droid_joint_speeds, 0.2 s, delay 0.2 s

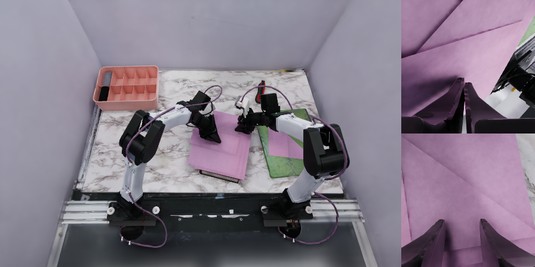R joints 12 98 54 -7 -40 -38, 362 -132 79, 34 73 -59, 90 -43 -2, 33. L joints -36 117 81 -28 36 -45, 291 -41 77, -5 -67 -74, 5 -74 67, 0. Camera -175 52 946, 49 -2 -87, -1 -100 1

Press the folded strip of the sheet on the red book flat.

[0.00, -0.01, 0.01, -0.02, 0.00, 0.00, 0.64, 0.46, -0.07, -0.34, 0.28, 0.49, 0.29, 1.00]
